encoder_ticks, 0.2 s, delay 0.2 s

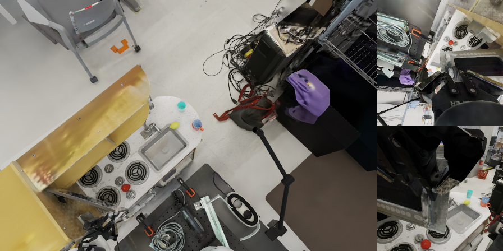R joints 49 -2 -11 -142 -43 129 127, 418 188 429, 29 -42 -86, 85 53 2, 23. Camera 284 -105 1478, 21 -17 -96, -64 -77 0
2600,2027,1918,431,1561,3512,3493,23

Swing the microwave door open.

2604,2030,1918,433,1588,3516,3462,0
